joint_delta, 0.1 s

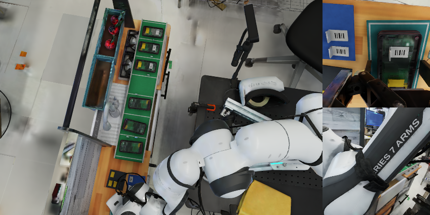R joints 19 70 15 -80 -44 154 54, 592 387 19, 16 2 -99, -14 99 -1, 74. Camera 455 201 1291, 5 -24 -97, -98 -19 0

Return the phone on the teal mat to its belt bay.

R499504500502493505506493
